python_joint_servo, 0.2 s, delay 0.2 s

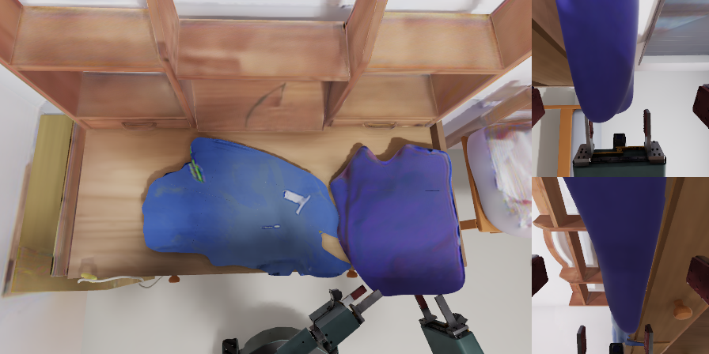R joints 79 -95 81 94 -18 45 -87, 416 -336 23, 97 26 -2, -2 0 -100, 85. L joints -98 -109 157 -86 -29 -1 -24, 446 -191 27, 47 -88 0, 0 0 100, 86. Base. Camera 562 63 788, 24 -6 -97, -11 -99 3
right.servo_j([1.370, -1.656, 1.410, 1.638, -0.316, 0.786, -1.523])
right.gripper.move(0.085)
left.servo_j([-1.707, -1.898, 2.743, -1.508, -0.507, -0.016, -0.420])
left.gripper.move(0.086)
base.move(0.000, 0.000, 0.000)

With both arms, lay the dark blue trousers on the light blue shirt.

right.servo_j([1.452, -1.693, 1.387, 1.661, -0.325, 0.676, -1.536])
right.gripper.move(0.086)
left.servo_j([-1.779, -1.979, 2.743, -1.369, -0.532, -0.075, -0.432])
